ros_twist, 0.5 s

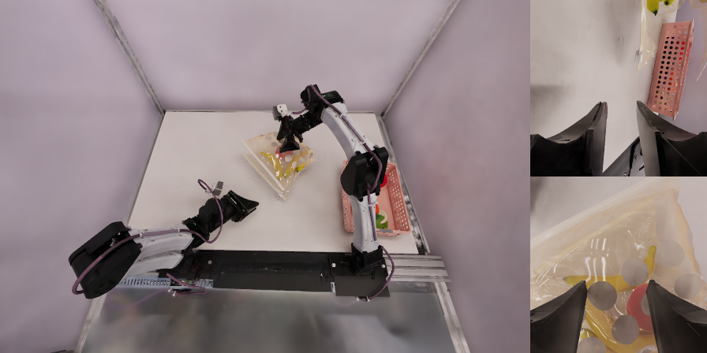R 404 -26 179, -13 82 -56, 99 17 1, 55. L 204 77 66, 72 -56 -40, 18 -42 89, 27. Camera -122 16 838, 50 2 -87, 2 -100 -1

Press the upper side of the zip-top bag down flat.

right_twist: {linear: {x: -0.028, y: -0.018, z: -0.069}, angular: {x: -0.20, y: 0.09, z: 0.01}}
right_gripper: {position: 0.055}
left_twist: {linear: {x: 0.015, y: -0.107, z: -0.073}, angular: {x: -0.04, y: -0.04, z: -0.04}}
left_gripper: {position: 0.026}
